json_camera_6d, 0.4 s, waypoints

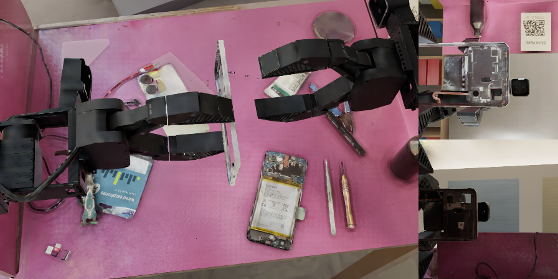R 54 -60 581, -99 13 -1, 4 42 91, 93. L 23 -15 567, 99 -7 9, 5 -42 -91, 76. Camera 773, 0 -42 -91
{"right": {"position": [0.054, -0.060, 0.581], "rotation": [-0.122, -0.899, 0.420, 0.040, 0.418, 0.907], "gripper": 0.093}, "left": {"position": [0.023, -0.015, 0.567], "rotation": [-0.106, -0.906, 0.410, 0.055, -0.417, -0.907], "gripper": 0.076}}

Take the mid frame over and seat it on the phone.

{"right": {"position": [0.050, -0.059, 0.580], "rotation": [-0.124, -0.901, 0.416, 0.007, 0.418, 0.908], "gripper": 0.093}, "left": {"position": [0.024, -0.018, 0.563], "rotation": [-0.122, -0.898, 0.422, 0.010, -0.427, -0.904], "gripper": 0.063}}
